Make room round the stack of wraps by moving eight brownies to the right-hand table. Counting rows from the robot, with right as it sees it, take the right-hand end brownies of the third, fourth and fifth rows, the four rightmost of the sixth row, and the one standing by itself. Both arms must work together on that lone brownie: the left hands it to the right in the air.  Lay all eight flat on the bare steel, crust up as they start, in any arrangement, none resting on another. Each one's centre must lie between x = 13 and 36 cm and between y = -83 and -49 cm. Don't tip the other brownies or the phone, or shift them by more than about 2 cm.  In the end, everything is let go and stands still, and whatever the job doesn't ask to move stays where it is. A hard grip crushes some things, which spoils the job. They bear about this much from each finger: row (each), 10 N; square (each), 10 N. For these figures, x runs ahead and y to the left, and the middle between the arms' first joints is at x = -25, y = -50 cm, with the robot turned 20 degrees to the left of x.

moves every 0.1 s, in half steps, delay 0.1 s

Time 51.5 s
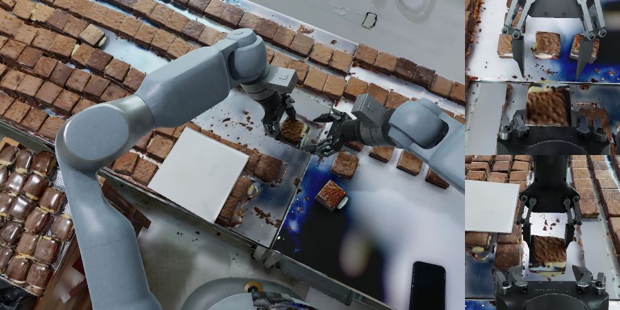C572 R549739345448582522540501592078e638644258 L538747353536591480456497410066e443654309

R482534511500500500495e476496530
R483532511500500500495e476494530
R495520507500500498495
R503508504498502498495
R504504501500502500495
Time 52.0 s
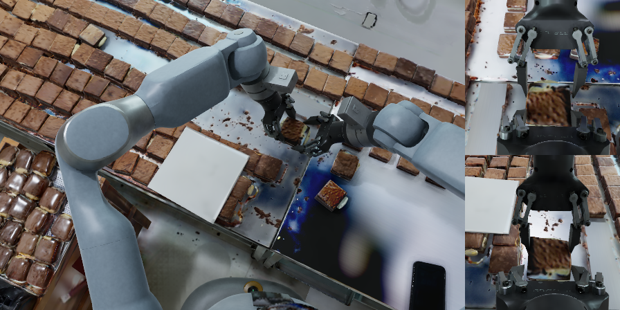C572 R544746347448582521539501592073e634644265 L538747353536591480456497410066e443654309

R502504502500500500495
R502504500500500500495
R504504499500500500495
R502502498500500500495
R502502498500500500495
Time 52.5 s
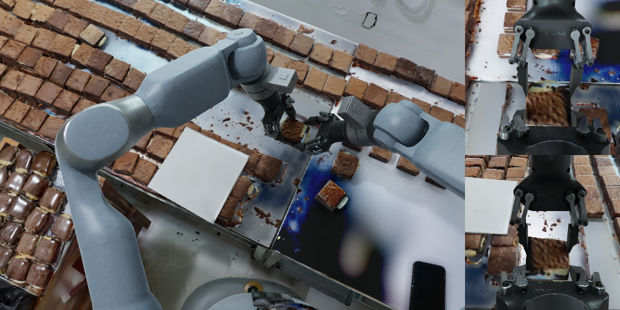C572 R545746348448582522540501592066e634644265 L538747353536591480456497410066e443654309

R502502498498500500495
hold
R502502500500500498508
hold
hold
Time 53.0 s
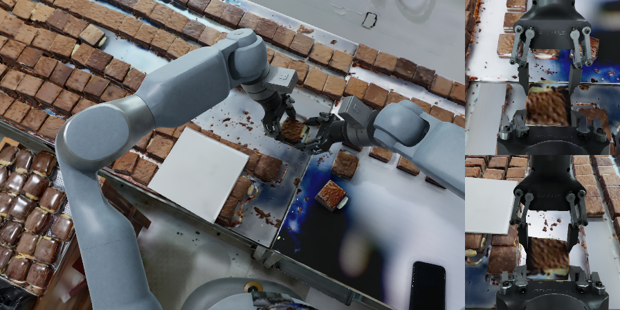C572 R545746348448582522540501592064e634644265 L538747353536591480456497410066e443654309

hold
hold
L500500500500500500517
L500498500500500500517
R530496485 L494486503500500500513
R560492470 L487474506
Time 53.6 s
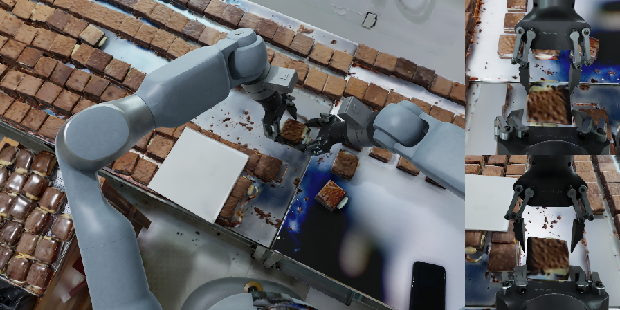C572 R546747346449583521539501592064e635644263 L538746353536591480456497410080e443654309

R596492454 L472464502
R611490444 L463460494498498500500
R618492443 L458492468496498499495
R617494443 L459526448493498497495
R617502445 L457548436491498497495
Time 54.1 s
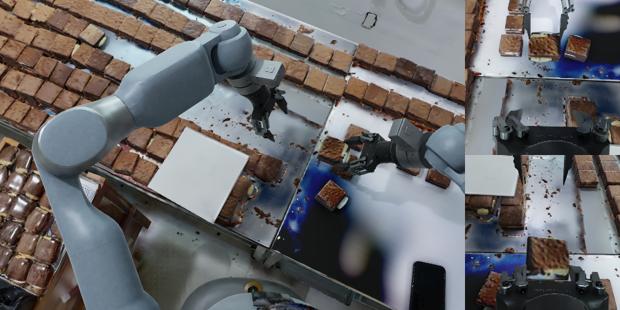C572 R573747333449583521539501592064e647649240 L530740351538591480458498409080e435651306

R617508445 L461548435491498497495
R612520452 L467542443492498499495
R603528457 L472536450494498499495
R565544476 L480526463
R531554493 L483522470496500499500
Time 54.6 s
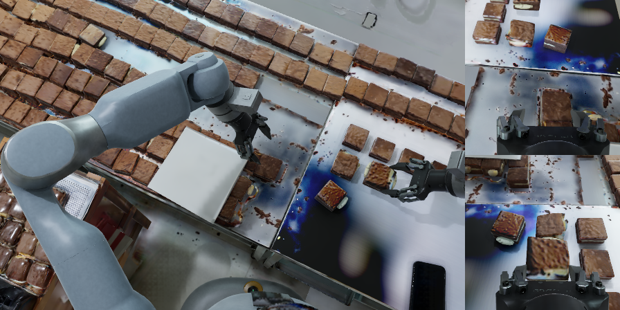C572 R600753319449583521539501592064e655663217 L521749339540589477461494408073e423654301

R514556496e500504512 L493514481
R508552499 L496508490
R503526504 L501504496
R503506504 L499504496
L499504496
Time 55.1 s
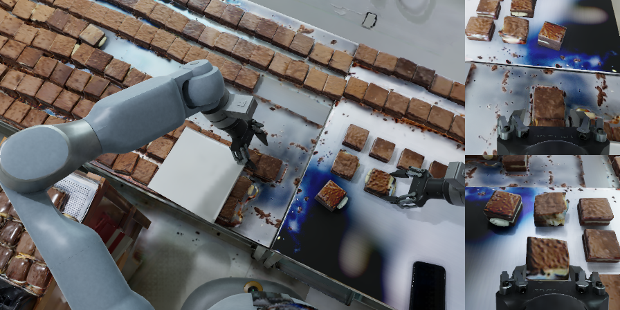C572 R603764318448583521539501592064e655665218 L520751337541588476461493408072e421656300

hold
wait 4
L511520494
L520540489500498498500
L522546484
L520540487
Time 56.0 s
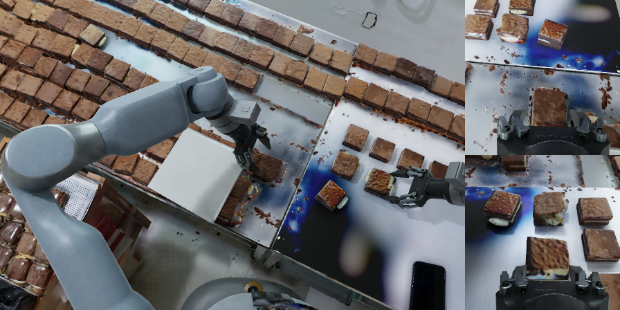C572 R603764318448583521539501592064e655665218 L522757335542588476461493408072e422658302

L521534491500500500495
L517532491500500500495
L507518495500498500495
L502506498500500500495
L500498502500500500495
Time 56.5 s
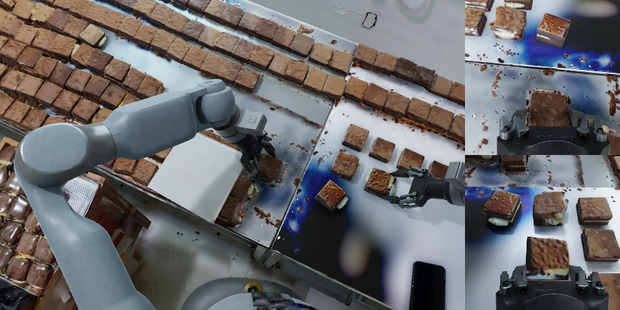C572 R603764318448583522539501592064e655665218 L526764333542587476461493408067e424662304

L500498502500500500495
L500498502500500500495
L500498502500500500495
L500498502500500500495
L500500502500500500495
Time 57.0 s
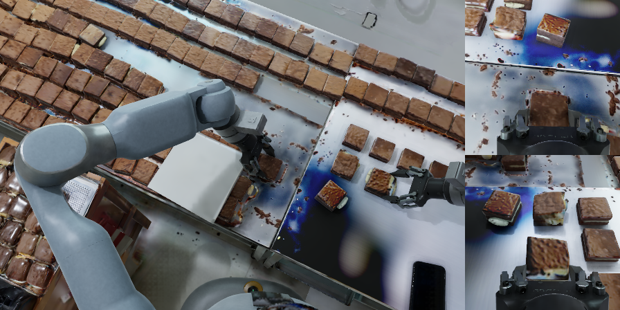C572 R603764318448583522540501592064e655665218 L526764333542587476461493408060e424662304

L500500502500500500495
L500500500500500500495
L500500500500500500495
L500500500500500500495
L500500500500500500495
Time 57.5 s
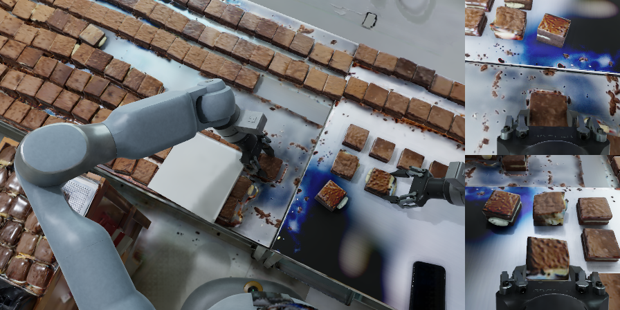C572 R603764318448583522540501592064e655665218 L526764333542587476461493408055e425661304

L500500500500500500508
L502468500
L504434497
L516422497
L521434493
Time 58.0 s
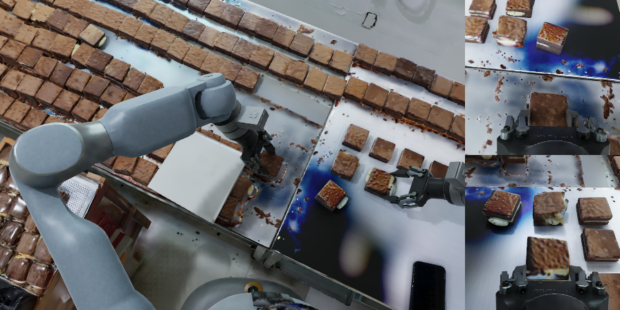C572 R603764318448583522540501592064e655665218 L527756333542588476462493408054e424659303

L513466490
L505488495
hold
hold
hold
R500498500500500500517
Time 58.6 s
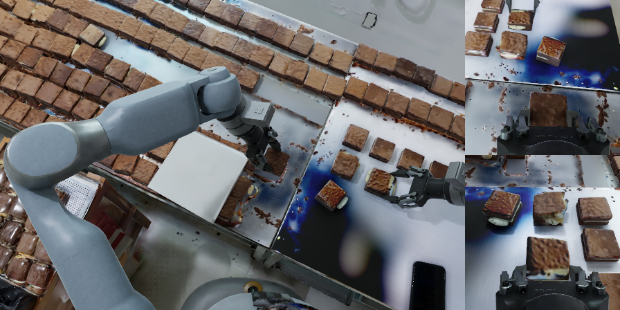C572 R603764318448583522540501592064e655665218 L529750332542588476461494408054e424655302

R500498500500500500517
R502484498500500502512 L532496483
R503472495 L562492468
R507458495 L599486448500506500500
R509446494 L614486441
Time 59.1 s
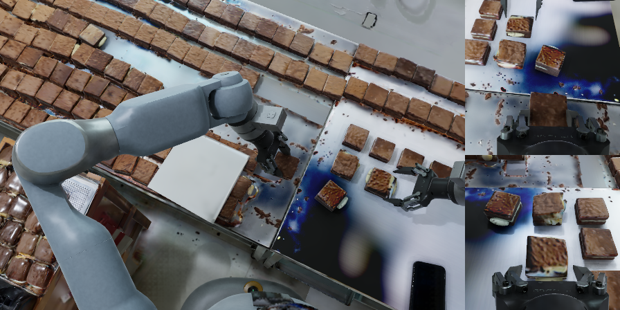C572 R605761317448583521540501592080e655667215 L537749328542588476462493408054e429655304

R515438494 L623488436502506498500
R519438491 L620492436
R526440488 L621500436500504500500e604490520
R532442487 L622504438e614488516
R531452489 L610518452502504500500
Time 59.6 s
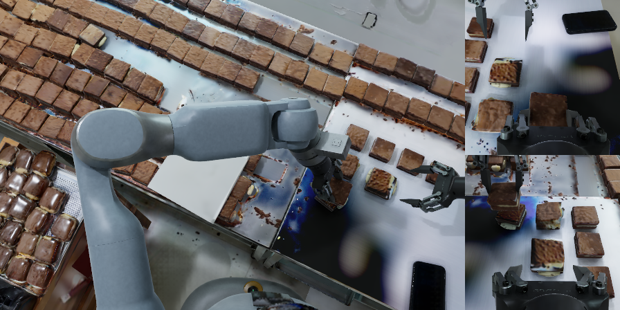C572 R611747314448583521539501592080e655676207 L569747311541587474458492410054e452655311

R527458490 L605528457
R519468491 L569546473
R514476496 L535556488e545524503
R506488497 L511560504e525520502
R502494498 L506554501
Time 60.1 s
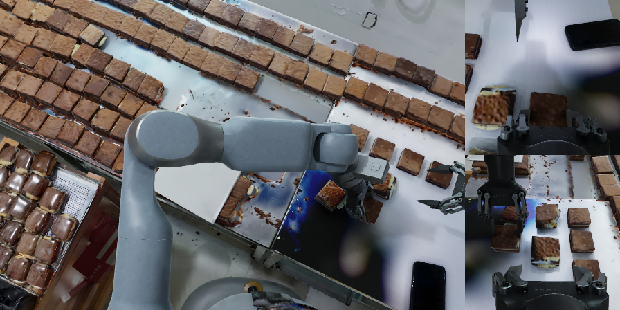C572 R617739312448583522540501592080e654682203 L586758302541587473457493410054e470659313

R498496498 L503528504
R498498498e500492500 L502508502
R498498498
L503500504
R496498501 L503500504
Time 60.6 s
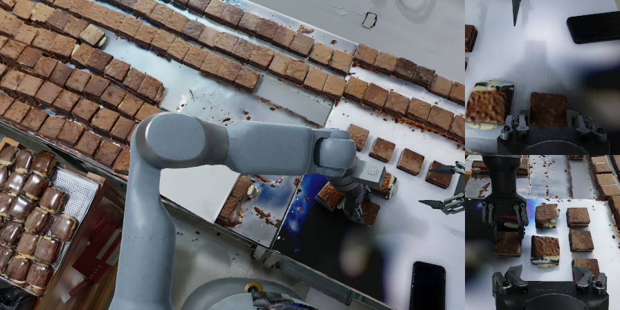C572 R617739312448583522540501592080e654682203 L587763302541587473457493410054e472662313

hold
hold
hold
hold
hold
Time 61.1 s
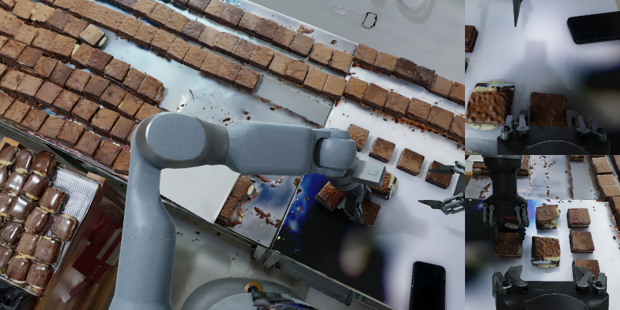C572 R617739311448582522540501592080e654681203 L587763302541587474457493410054e472662313

hold
L500498500500500500518
L500498500500500500518
L492476503500500500514
L487454506500500500505
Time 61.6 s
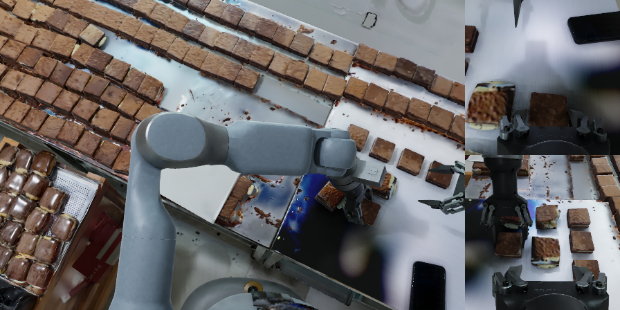C572 R617739312448582522540501592080e654681203 L587762303541587474457493410069e471661313

L476428512
L465418512
L454418519
L449426520e454436479
L456446517e467444481
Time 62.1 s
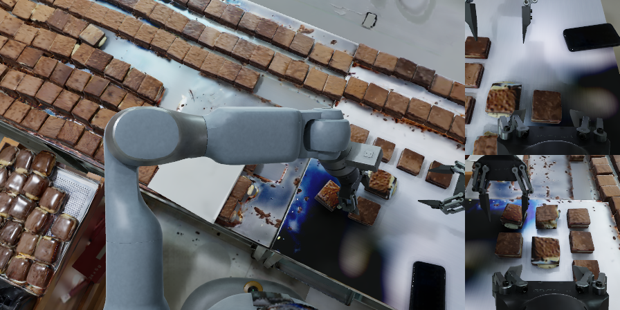C572 R617739312448582522540501592080e654681203 L579745307541587474457494410072e463651311

L467462511
L482484501
L493494497
L497500494
L497500496
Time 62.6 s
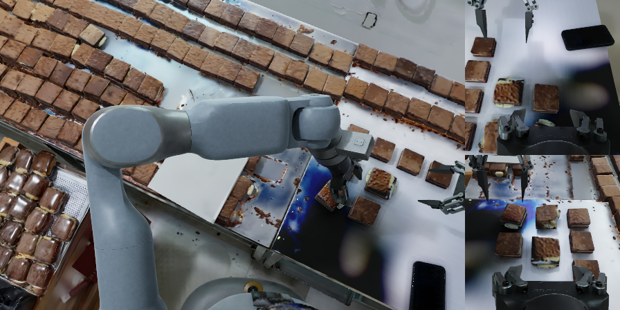C572 R617739312448582522540501592080e654681203 L574738310541587474457494410072e458644308

hold
hold
hold
hold
hold
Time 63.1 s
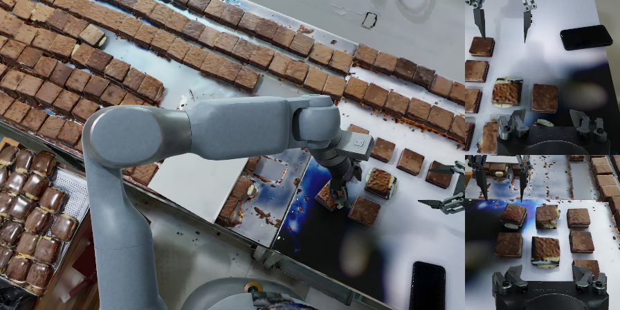C572 R617739312448582522540501592080e654681203 L573738309541587474457493410072e458644308

hold
hold
hold
hold
hold
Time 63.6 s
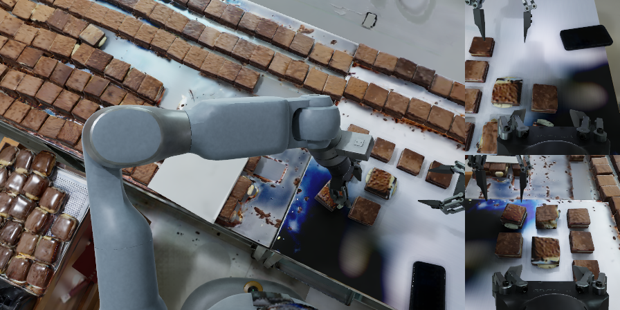C572 R617739312448582522540501592080e654681203 L573738309541587474457493410072e458644308

hold
hold
hold
hold
hold
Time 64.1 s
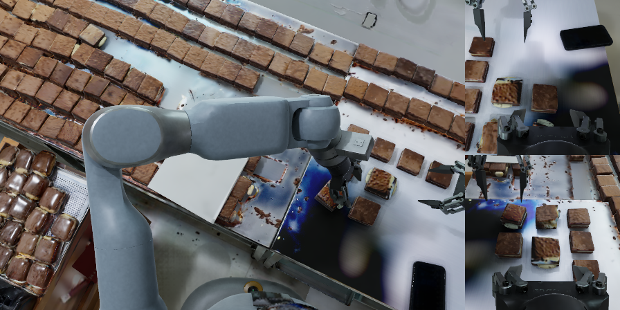C572 R617739312448582522540501592080e654681203 L573738309541587474457493410072e458644308

done
